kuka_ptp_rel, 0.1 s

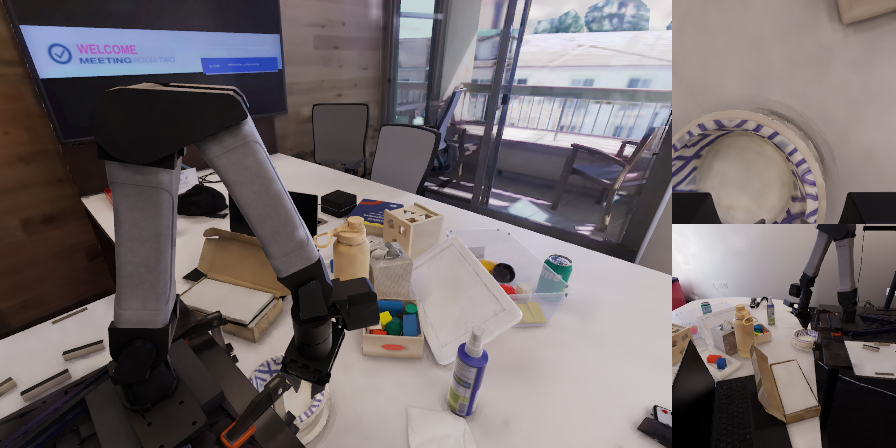R joints -32 104 35 -18 -18 -56, 191 -97 90, 20 25 -95, 42 -89 -14, 26. Camera -31 -405 592, 63 64 -44, 70 -71 -2

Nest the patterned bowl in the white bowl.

PTP_REL {A1 -0.97, A2 -1.45, A3 2.66, A4 -4.52, A5 -0.64, A6 -1.03}
